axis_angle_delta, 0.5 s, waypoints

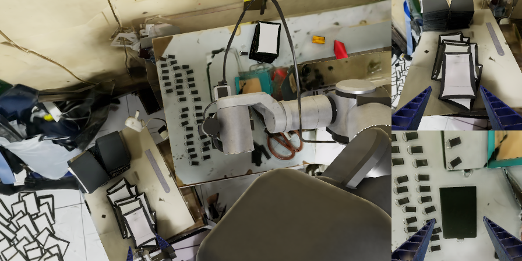R 269 -225 41, 19 -17 -97, -67 -74 0, 85. L 221 182 -53, 76 -27 -60, -37 -93 -5, 84. Camera 179 -5 1042, 14 -15 -98, -74 -67 0

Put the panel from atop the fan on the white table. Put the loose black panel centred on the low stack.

right position: -0.1 0.1 -2.8; rotation: 0.13 -0.95 0.27 0.1; gripper: 8.3
left position: 0.5 -0.5 -3.0; rotation: -0.63 0.20 -0.75 0.7; gripper: 8.4
